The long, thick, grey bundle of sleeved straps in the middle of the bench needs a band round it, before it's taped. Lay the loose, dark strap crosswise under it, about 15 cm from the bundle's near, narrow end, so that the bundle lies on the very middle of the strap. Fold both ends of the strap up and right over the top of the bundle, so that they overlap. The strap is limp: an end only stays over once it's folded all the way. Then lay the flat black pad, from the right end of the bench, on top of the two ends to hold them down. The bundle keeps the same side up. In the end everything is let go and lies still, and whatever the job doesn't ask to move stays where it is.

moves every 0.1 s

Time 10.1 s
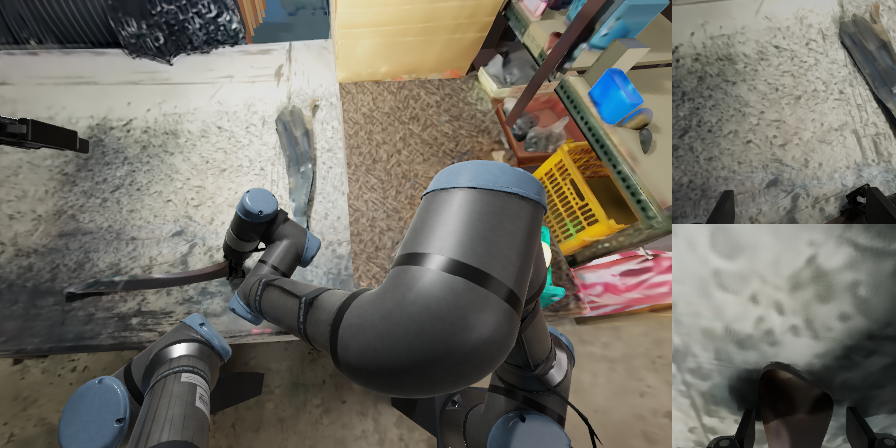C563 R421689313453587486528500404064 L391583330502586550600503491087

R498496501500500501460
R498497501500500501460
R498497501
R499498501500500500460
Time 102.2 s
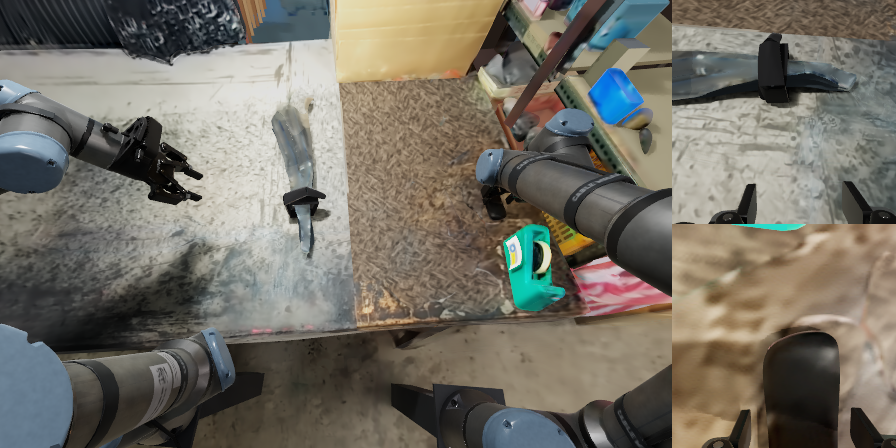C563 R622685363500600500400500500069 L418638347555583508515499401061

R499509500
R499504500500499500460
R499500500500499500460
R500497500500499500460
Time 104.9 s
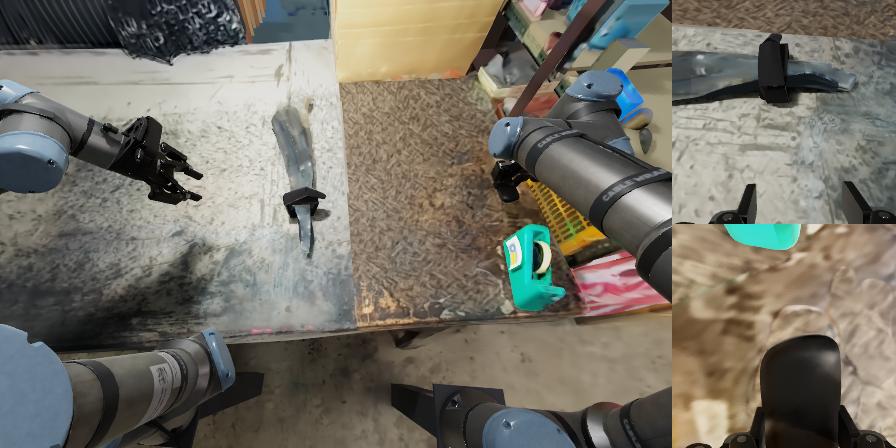C563 R617664366500600500400500492049 L418638347555583508515499401061

R371492545496454496490
R389494537497461497490
R362492536496453496490
R396494524497465497490
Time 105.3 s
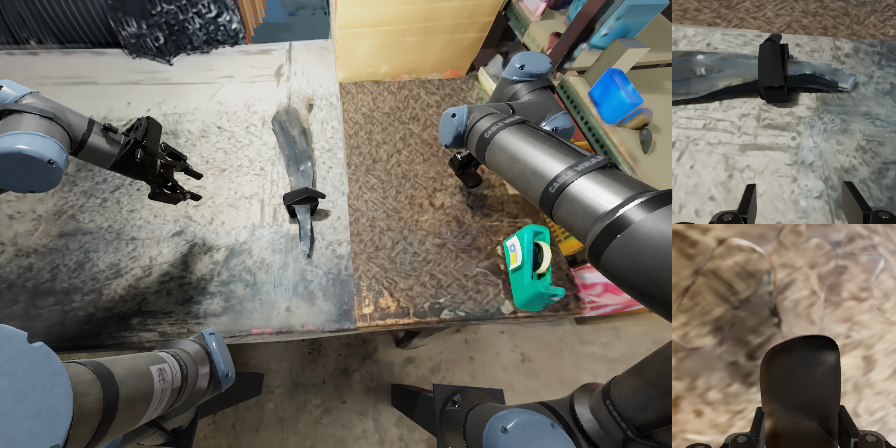C563 R589662376503600498409502459049 L418638347555583508515499401061

R365492520496455496490
R395495513497465497490
R360492507497454496490
R391495503497465497490
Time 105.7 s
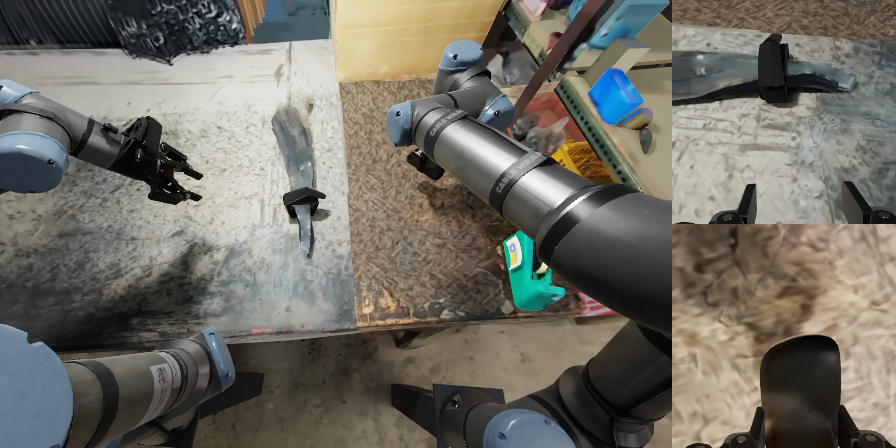C563 R560660380507600497428503431049 L418638347555583508515499401061

R358492494497455496490
R390495492497465496490
R361493480497456495490
R394495482498466496490
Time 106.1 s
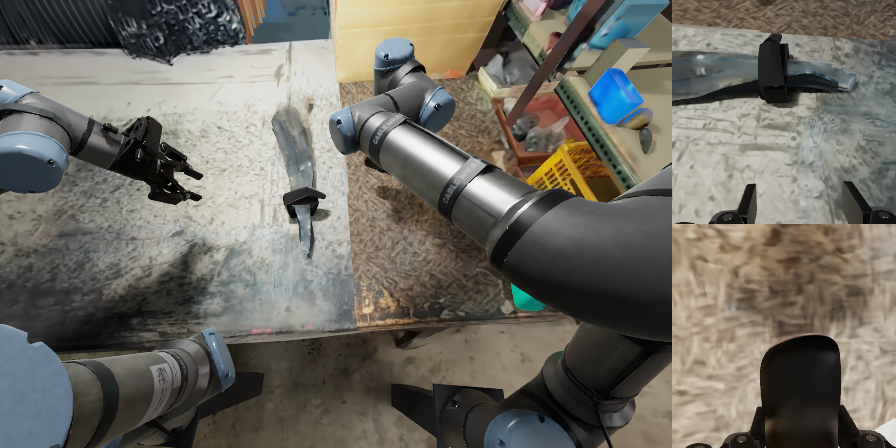C563 R530658379511599498454503411049 L418638347555583508515499401061

R371493470497458496490
R402495475498468497490
R386494464497463496490
R383493456497461496490
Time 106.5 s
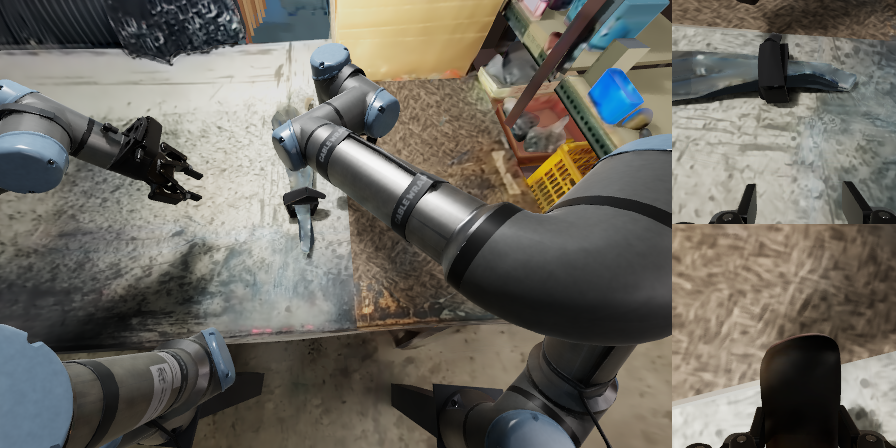C563 R503656373514599500483502401049 L418638347555583508515499401061

R406495462498469496490
R413495461498471496490
R434497468499478497490
R455498477499485498490
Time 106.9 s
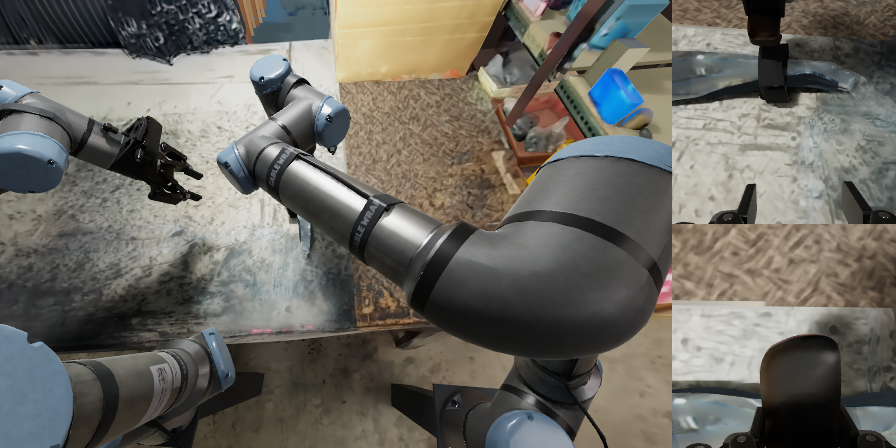C563 R481655364516599502508501400049 L418638347555583508515499401061

R472500485499490498490
R485501492499495499490
R493501496
R497501498
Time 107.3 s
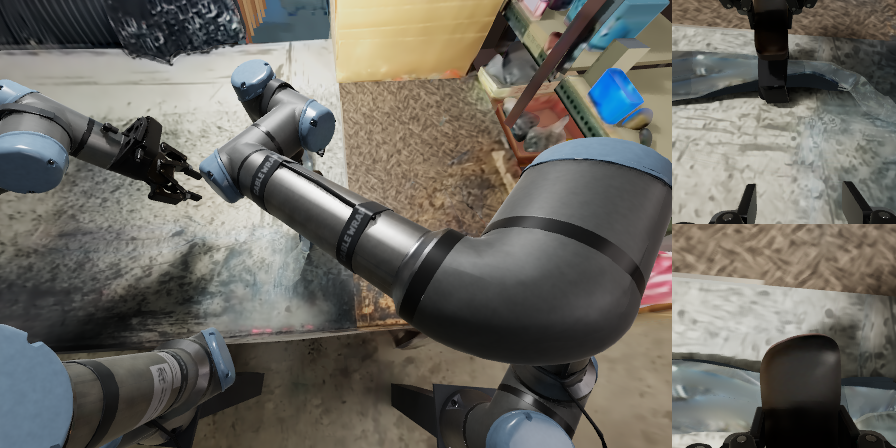C563 R476655362517599503514500401049 L418638347555583508515499401061

R498501498
R499501499
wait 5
R501506500
R501512500
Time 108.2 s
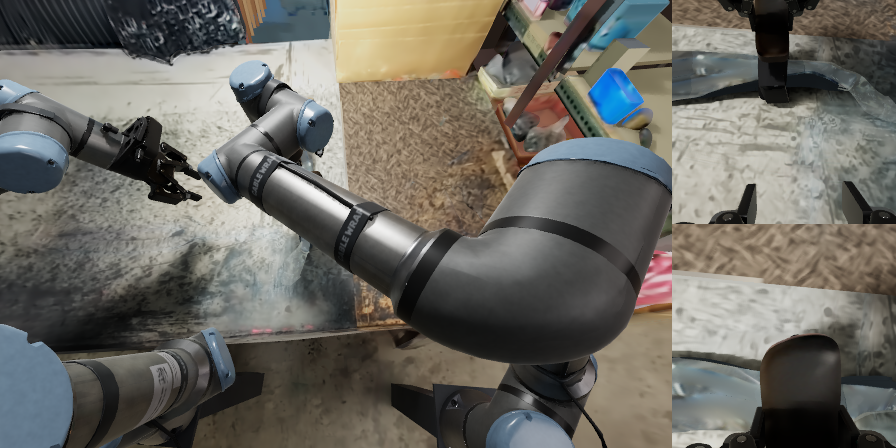C563 R476655361517598502515500401049 L418638347555583508515499401061

R501518500
R501522500
R501524500
R501524500
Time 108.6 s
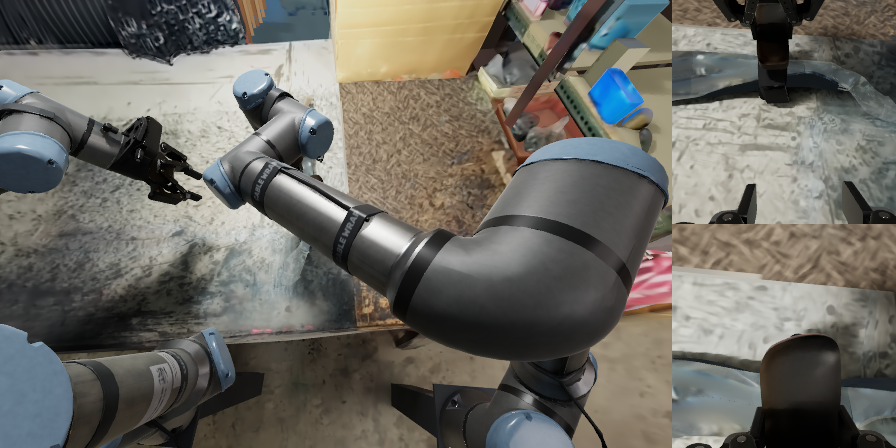C563 R476660361517598502515500401049 L418638347555583508515499401061

R501522500
R501521500
R501515500
R501510500
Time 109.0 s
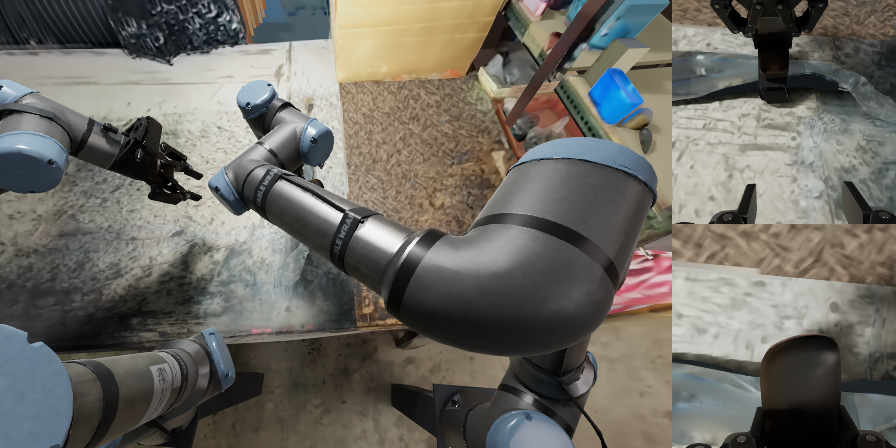C563 R476664361517598502515500401049 L418638347555583508515499401061

R501506500500500500526
R501504500500500500526
R501502500500500500526
R501501500500500500526
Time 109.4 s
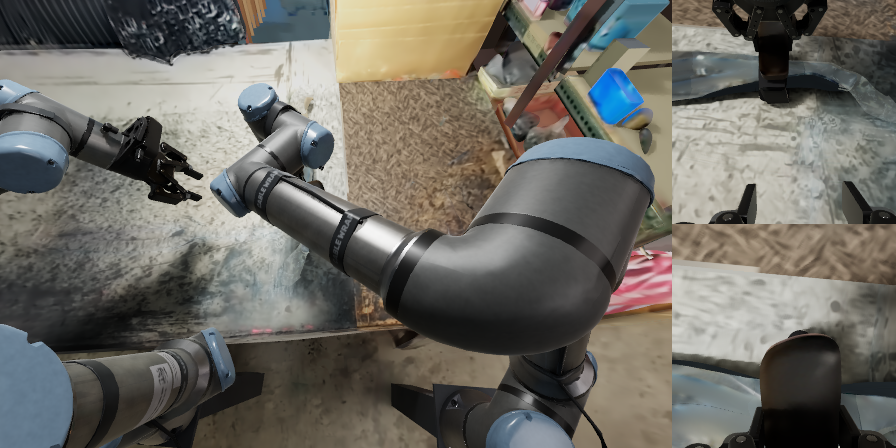C563 R476666361517598502514500401059 L418638347555583508515499401061

R500500500500500500525
R500499500500500500508
hold
hold
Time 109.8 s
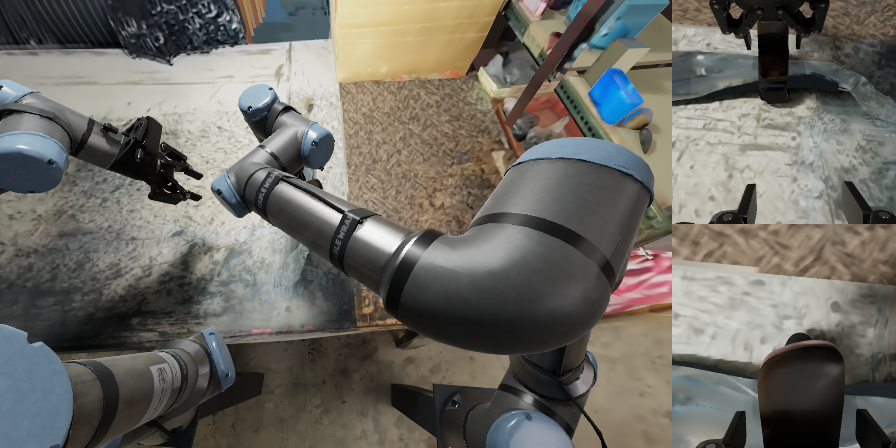C563 R476666361517598502514500401075 L418638347555583508515499401061

hold
hold
hold
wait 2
R500479501
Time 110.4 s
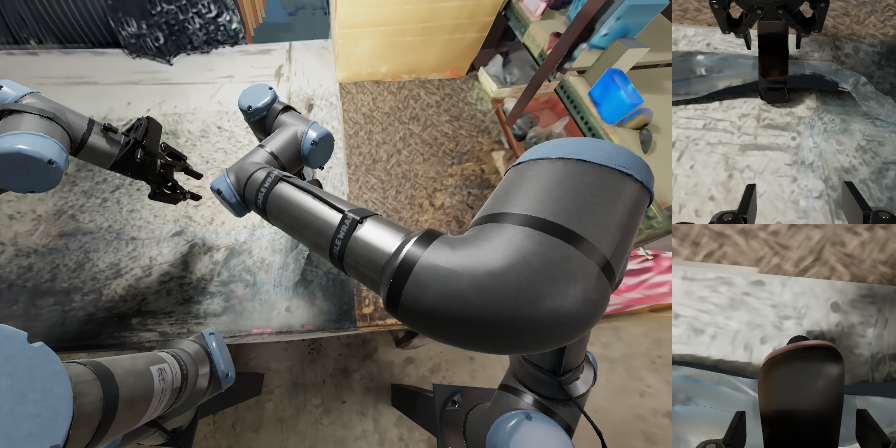C563 R476666361517598502514500401075 L418638347555583508515499401061

R500460500
R500441500
R500428500
R500442500
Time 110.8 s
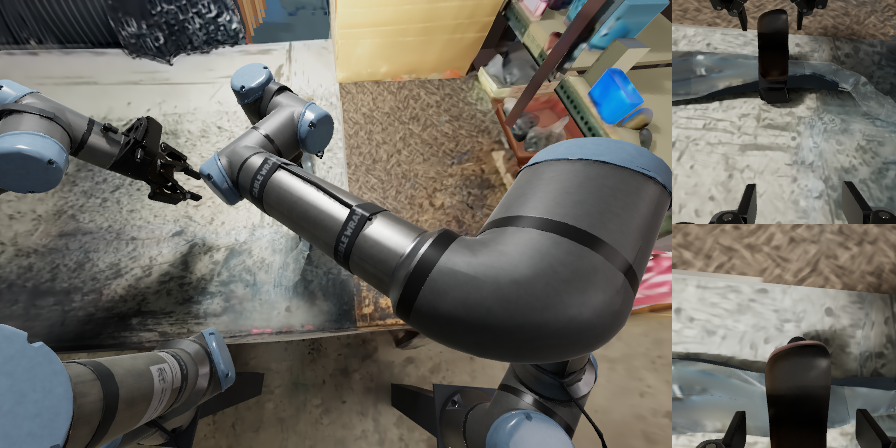C563 R476654362517598502514500401075 L418638347555583508515499401061

R500458500
R501476500
R501488500
R500494500
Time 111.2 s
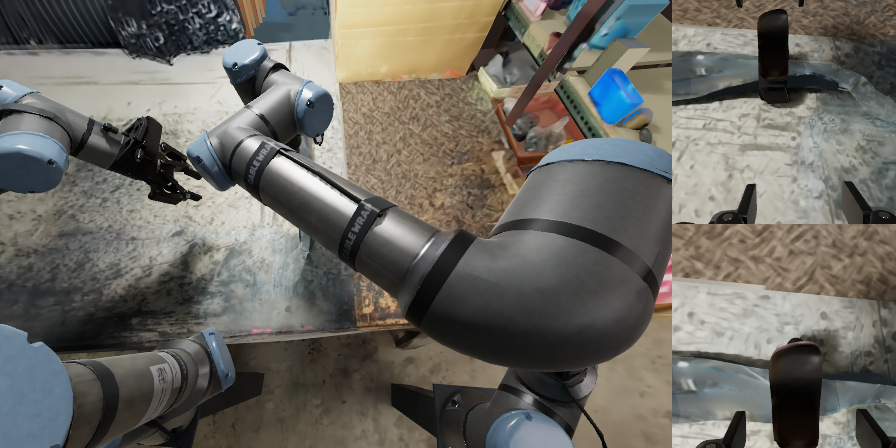C563 R476646361517598502515500401075 L418638347555583508515499401061

R500497500
hold
hold
hold
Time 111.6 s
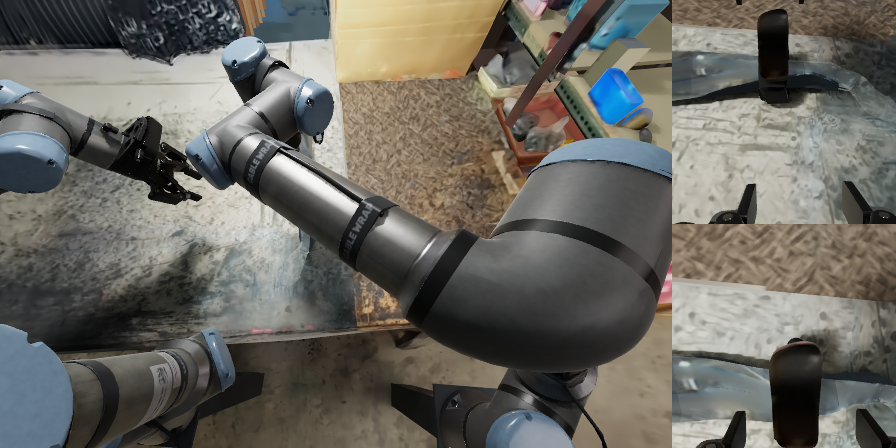C563 R476645362517598502514500401075 L418638347555583508515499401061

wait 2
R508502502499500502500
R530503506495501507500
R560505510491502516500
R591504512488502526500
R616500511488502535500
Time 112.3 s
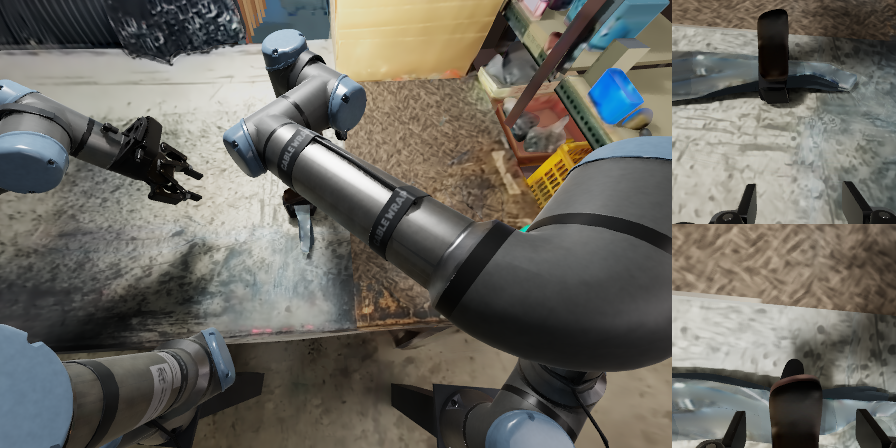C563 R488646364506600496513495401075 L418638347555583508515499401061

R628495506491501541500
R602494502495501533500
R597489497500500533500
R585487493503500530500
